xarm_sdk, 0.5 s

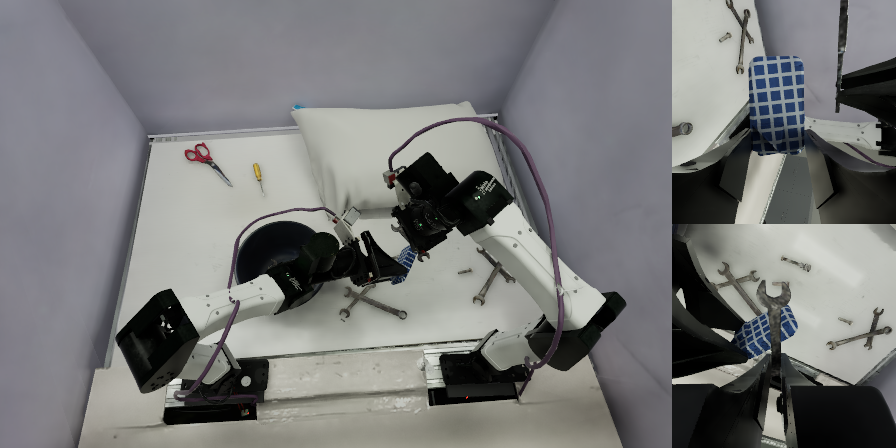R 215 -129 260, 31 19 -93, 52 -85 0, 10. L 183 -88 198, 29 -92 -26, -12 -30 94, 53. Camera -111 41 969, 47 -1 -88, -3 -100 -1
right.set_servo_cartesian([215.1, -128.8, 260.4, 179.9, -21.0, 31.7])
right.set_gripper_position(103)
left.set_servo_cartesian([182.5, -88.0, 197.7, 105.4, -11.5, 14.1])
left.set_gripper_position(528)

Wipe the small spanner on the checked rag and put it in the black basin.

right.set_servo_cartesian([214.7, -129.2, 261.5, 180.0, -21.2, 31.7])
right.set_gripper_position(0)
left.set_servo_cartesian([182.8, -94.3, 210.0, 103.7, -12.0, 12.9])
left.set_gripper_position(117)
